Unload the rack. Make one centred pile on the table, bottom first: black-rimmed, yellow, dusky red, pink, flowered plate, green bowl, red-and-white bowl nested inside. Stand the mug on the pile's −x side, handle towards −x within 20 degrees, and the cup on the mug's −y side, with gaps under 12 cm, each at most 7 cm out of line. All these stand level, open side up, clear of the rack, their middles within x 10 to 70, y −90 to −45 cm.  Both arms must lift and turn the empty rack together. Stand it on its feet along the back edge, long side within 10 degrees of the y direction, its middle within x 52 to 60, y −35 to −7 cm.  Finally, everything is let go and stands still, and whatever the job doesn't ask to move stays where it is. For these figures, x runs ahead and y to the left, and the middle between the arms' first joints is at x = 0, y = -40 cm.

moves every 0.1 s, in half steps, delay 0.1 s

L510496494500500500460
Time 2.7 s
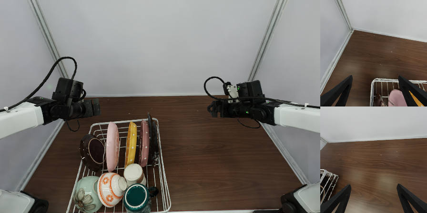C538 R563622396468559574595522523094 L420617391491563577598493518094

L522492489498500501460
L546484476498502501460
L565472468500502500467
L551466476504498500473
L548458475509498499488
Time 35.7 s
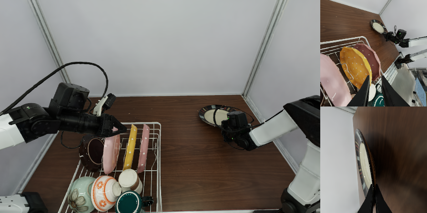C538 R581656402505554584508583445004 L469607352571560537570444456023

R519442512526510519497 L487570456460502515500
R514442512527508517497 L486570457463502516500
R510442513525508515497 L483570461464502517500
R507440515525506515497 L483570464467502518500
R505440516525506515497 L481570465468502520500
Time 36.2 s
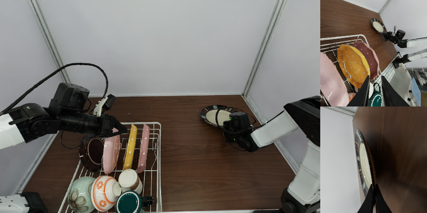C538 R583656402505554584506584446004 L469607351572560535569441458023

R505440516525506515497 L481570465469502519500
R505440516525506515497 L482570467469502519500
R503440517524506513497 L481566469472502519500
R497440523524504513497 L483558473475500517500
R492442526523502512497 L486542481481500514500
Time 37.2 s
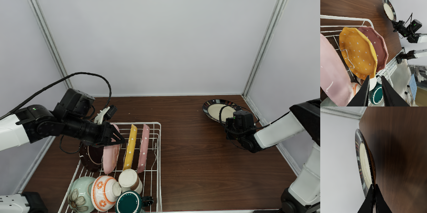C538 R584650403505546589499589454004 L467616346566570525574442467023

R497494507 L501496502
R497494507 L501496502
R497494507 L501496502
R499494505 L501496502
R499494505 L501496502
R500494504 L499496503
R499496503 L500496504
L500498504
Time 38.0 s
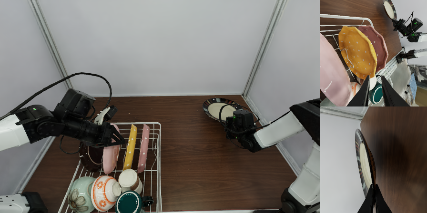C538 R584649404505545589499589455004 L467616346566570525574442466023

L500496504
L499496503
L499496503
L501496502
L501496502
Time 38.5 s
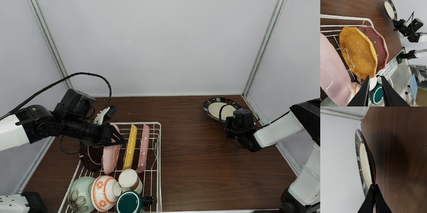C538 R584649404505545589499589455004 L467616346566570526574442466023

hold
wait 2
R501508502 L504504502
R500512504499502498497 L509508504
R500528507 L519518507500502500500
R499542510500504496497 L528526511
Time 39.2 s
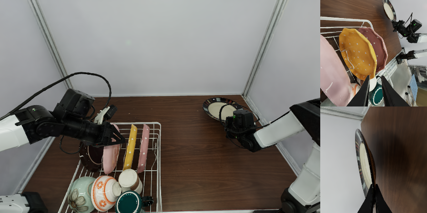C538 R584649404506544589499590456004 L468616346567569527574442465023

R498544508 L525526510
R499550503497502495497 L525528510497502499500
R500544500 L522522510
R499538503 L521520508
R500538500 L522520505
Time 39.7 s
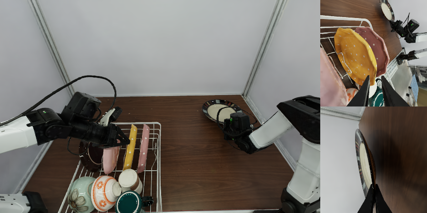C538 R584655406508544589499590456004 L471620348568569526573442465023

R501538497 L518518506
R500536496 L515518505
R501536495 L513518506
R500534493 L509518504
R502534492495502496497 L508514502
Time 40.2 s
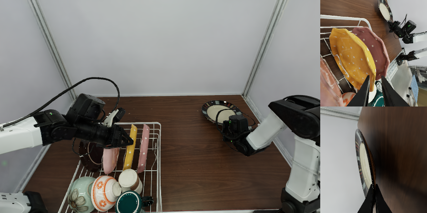C538 R584658406508543590499590457004 L474621348568568526572441464023

R502532492495502496497 L505512501
R502530492493500497497 L505512501
R502528492493500497497 L503512501
R502526492493500497497 L503512501
R502526492493500497497 L503510501
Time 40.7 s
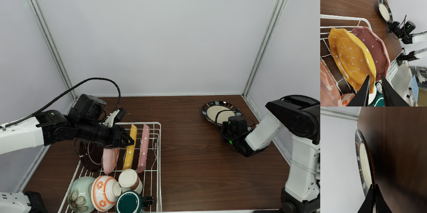C538 R584658406508543590499590457004 L474622349568569525573441464023

R502526492493500497497 L502506499
R502524492493500497497
R503518493
R501510495
R501506495
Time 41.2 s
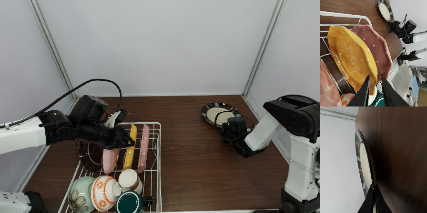C538 R584661406509544589500590456004 L474623349568569525573441465023

R501506495
R501506495
R502506496
R502506496
R502506496
R502506496
R502506496
R502506496
R502506496
R502506496498500501514 L500500500500502500477
R502506496497500499512 L500500500502502499477
R501504490497500499510 L498500501501502497489
R500514481492498498500 L496496500499502491500
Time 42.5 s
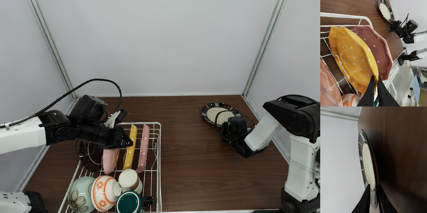C538 R584658407509541591499591459015 L474623349567570525573442464005

R498512466489498497500 L487496498500502484500
R497504453489498497500 L482494497498502478500
R495498438489498497500 L472492496497502472496
R496492432488498500500 L467490496496502467496
R499502437486498499500 L465486496495504465496
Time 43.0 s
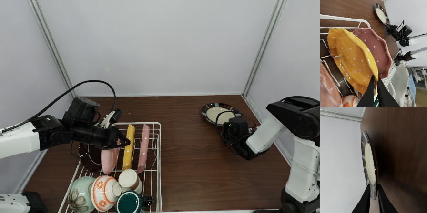C538 R583654402509538592500593462015 L470621349575560527566434464005

R503516444483500499500 L465486496497506464496
R506540452477500497500 L466482495498508466496
R508564455471498494500 L466478495499508468496
R509572457468498494500 L467474496500506469496
R508570460469498495500 L474470499503506470496
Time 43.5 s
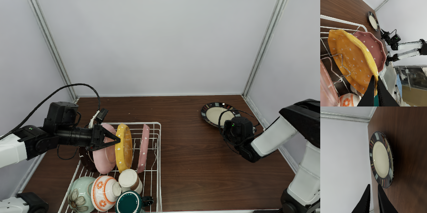C538 R582647400509532594498595468015 L462618349586544525551420468005

R508570463469498495500 L481464500508506471496
R507570461469498495500 L489464502511504479496
R506566464471496494500 L489464505512504481496
R503556470473496493500 L488462507513502483496
R501544478478496495500 L485460509514502480496
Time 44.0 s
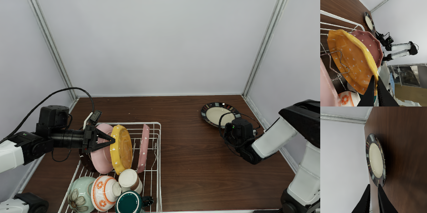C538 R583651397509538592498593462015 L460617348591535523541414470005

R501532486482496494500 L484456508514502480496
R501524490488498496500 L485452507514502480496
R500518493491498496500 L487450506515502482496
R501510497 L490450503516502483496
R502506499 L495452503515502486496
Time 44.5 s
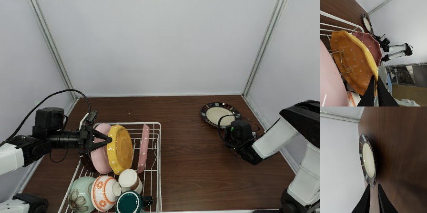C538 R583655395509545589500589455015 L457617348592530524536411471005

L498452501516504488496
R499496503 L499454503517504490496
R501496502 L501454502517504490496
R501496502 L501454502517504490496
R501496502 L501456502518504491496
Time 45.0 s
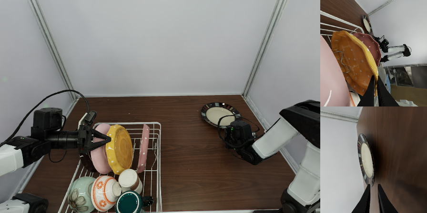C538 R583656395508545589500589455015 L456616349593529525535410473004

R501496502 L503462501519506493496
R501496502 L506470499516508495496
R501498502 L507476496511508495496
R501498502 L505482497508506498496
R501498502 L503486501507502500496
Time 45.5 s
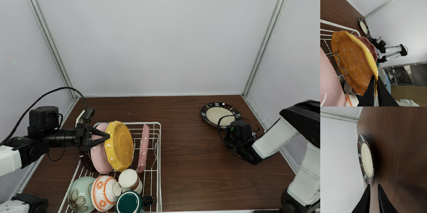C538 R583656395508545589500589455015 L456613349594524525532411468004

L503488501507502500496
R501496502 L501490502
L501494502
L501496502
hold
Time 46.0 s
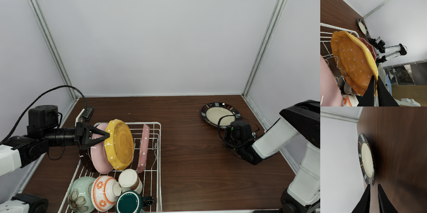C538 R583656395508545589500589455015 L456611349594524525532412465004

hold
hold
hold
hold
R500496500499500498517 L497500502499498498496
R499494498499498498517 L496498505
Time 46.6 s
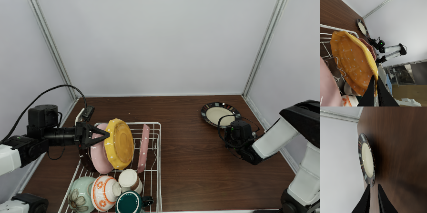C538 R583655395508545589500589455020 L456611349594524525531412465004

R495486496501496497512 L493494507499496494496
R493480493498494497500 L489488509497496490496
R489476486496492493500 L490474511497496488496
R486476481492488491500 L492468510494496487496
R480474475488484488500 L499454505495496491496
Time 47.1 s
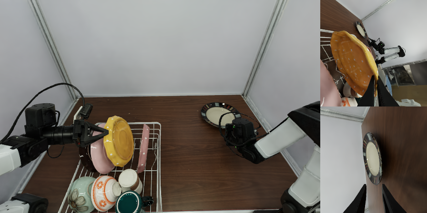C538 R582648395506540591502591459031 L456608350594519526528411463004

R480476470484482486500 L505440501495498496496
R475472466482480485500 L511434498504500502496
R469468465481476484500 L515446493506500510496
R463464466481474484500 L520478490512502520496
R462460469480474482500 L519506493518500529496
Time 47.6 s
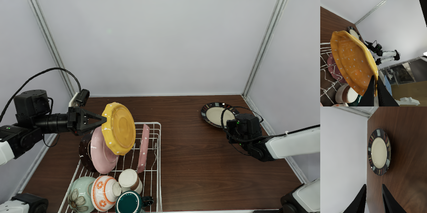C538 R578638390500542591511590458031 L459592349596515523525415453004

R460462468479474480500 L519526505525496537496
R460464466476474480500 L519534516529494541496
R462464465476476480500 L521538527533492543496
R464464464474476481500 L524538535536492544496
R465462463474478481500 L524538539540492546496
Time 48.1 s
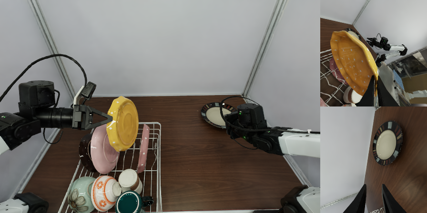C538 R571625386492547588524587456031 L465590348594526522534432435004

R467460461474478481500 L523536542541492548496
R466460460475480478500 L525532545544492548496
R469460460475480478500 L524532546544492548496
R469460460475480478500 L525532548545494547496
R472460461475482478500 L526532550546494549496
